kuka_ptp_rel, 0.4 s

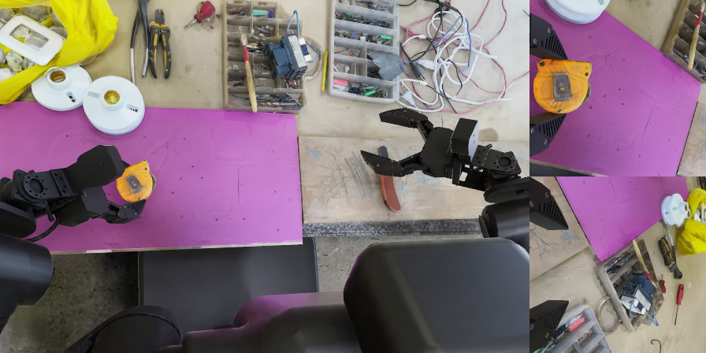R joints 34 -37 -23 -145 -12 46 56, 335 -213 131, 40 62 -67, 85 -53 1, 90. L joints 55 50 37 -147 7 43 -61, 235 270 91, 19 -45 -87, -92 -39 0, 66. Camera 149 199 853, 13 -24 -96, -4 -97 24

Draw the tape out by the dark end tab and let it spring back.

R: PTP_REL {A1 -3.33, A2 -5.22, A3 5.75, A4 2.48, A5 0.52, A6 -3.22, A7 2.40}
R: GRIP(89.7)
L: PTP_REL {A1 -8.87, A2 5.42, A3 -11.33, A4 -4.34, A5 3.09, A6 9.95, A7 6.98}
L: GRIP(25.0)
